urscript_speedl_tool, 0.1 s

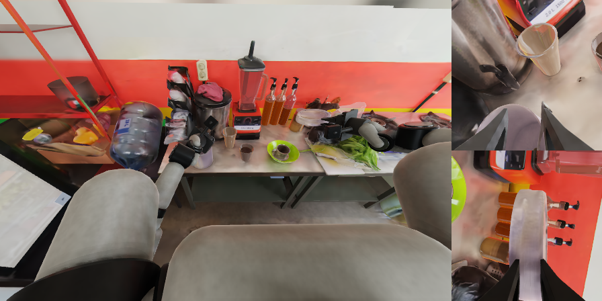R 401 327 487, -39 38 84, -16 -92 35, 17. L -71 429 506, 33 49 80, 75 37 -54, 30. Base. Camera 636, 1 71 70, 100 -1 0

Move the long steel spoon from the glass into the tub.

speedl(in_tool([0.000, 0.000, 0.000, 0.00, 0.00, 0.00]), a=5) # right
rq_move(255) # right
speedl(in_tool([-0.026, 0.043, -0.084, -0.42, 0.32, -0.25]), a=5) # left
rq_move(126) # left
set_base([0.000, 0.000, 0.00])
